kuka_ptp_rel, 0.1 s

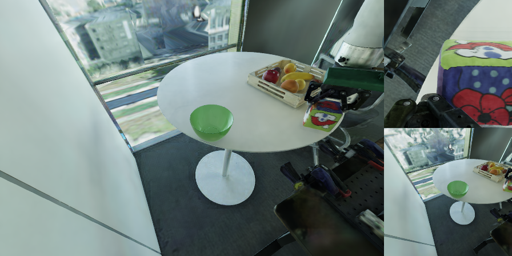R joints 14 -19 -16 -167 -10 147 65, 327 -1 84, -3 0 -100, 84 54 -3, 70. Camera 153 539 448, 65 -26 -71, -44 -90 -8

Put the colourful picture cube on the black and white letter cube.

PTP_REL {A1 -0.74, A2 -2.90, A3 0.10, A4 1.92, A5 -0.12, A6 -4.68, A7 -0.50}
GRIP(28.8)
